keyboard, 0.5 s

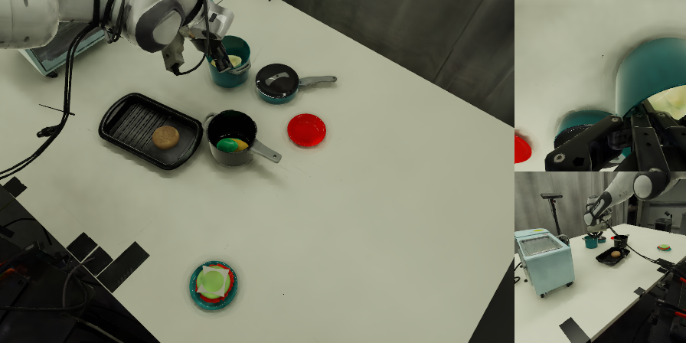R -80 786 694, 32 94 8, -29 2 96, 3. Camera 845, -1 89 45, 100 1 0

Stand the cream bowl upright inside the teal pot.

> w1 x3
